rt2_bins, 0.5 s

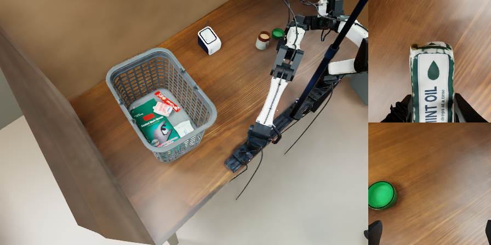R 253 -419 158, 62 -41 -66, -55 -83 0, 100. L 258 -248 46, 17 -25 -95, -86 -52 -1, 35. Camera -178 797 1194, 36 -30 -89, -65 -76 -1

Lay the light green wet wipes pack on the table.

0 128 128 128 128 128 128 0 128 127 129 128 129 128 101
